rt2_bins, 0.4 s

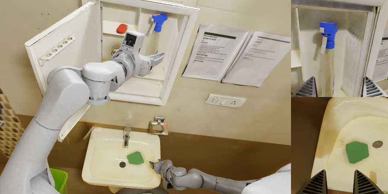R 399 -66 78, 59 -3 -81, 4 100 0, 51. L 543 53 806, 66 -68 -32, -70 -71 8, 84. Camera -5 332 1257, 58 -32 -75, -31 -94 16

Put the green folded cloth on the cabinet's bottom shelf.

0 128 128 128 128 128 128 149 136 138 133 140 123 137 73
